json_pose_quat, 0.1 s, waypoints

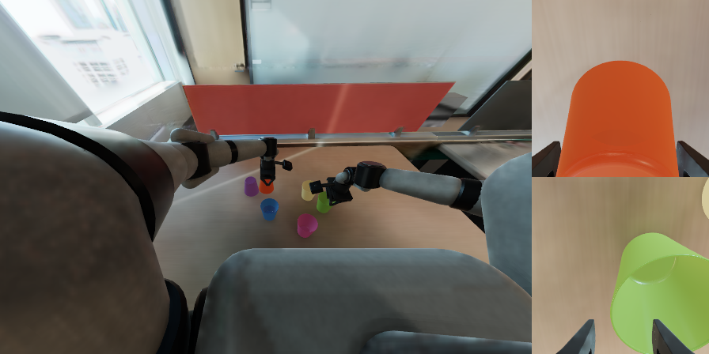R 421 -209 113, 5 3 -100, 100 0 5, 31. L 560 52 94, 0 -1 -100, -100 0 0, 61. Base. Camera 64 60 628, 69 0 -72, 0 -100 0
{"right": {"position": [0.421, -0.209, 0.113], "rotation": [0.008, 0.707, 0.707, 0.026], "gripper": 0.031}, "left": {"position": [0.560, 0.052, 0.094], "rotation": [0.004, 0.707, -0.707, 0.002], "gripper": 0.061}, "base": [0.000, 0.000, 0.000]}

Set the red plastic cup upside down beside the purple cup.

{"right": {"position": [0.422, -0.211, 0.112], "rotation": [0.013, 0.706, 0.708, 0.025], "gripper": 0.032}, "left": {"position": [0.562, 0.053, 0.092], "rotation": [0.001, 0.708, -0.706, 0.001], "gripper": 0.056}, "base": [0.000, 0.000, -0.001]}
